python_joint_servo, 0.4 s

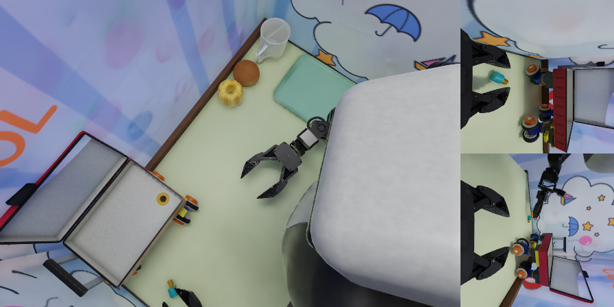R joints 35 -24 14 -105 -2 -24 50, 189 2 99, 28 95 -17, 96 -28 0, 69. L joints 67 30 8 -105 29 -31 -3, 195 381 58, 91 -8 -40, -8 -100 0, 44. Camera 200 85 871, 12 -17 -98, -82 -58 0
right.servo_j([0.610, -0.412, 0.246, -1.838, -0.035, -0.412, 0.872])
right.gripper.move(0.069)
left.servo_j([1.173, 0.521, 0.148, -1.827, 0.514, -0.534, -0.054])
left.gripper.move(0.044)

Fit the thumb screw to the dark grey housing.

right.gripper.move(0.070)
left.servo_j([1.066, 0.508, 0.099, -1.681, 0.498, -0.580, -0.111])
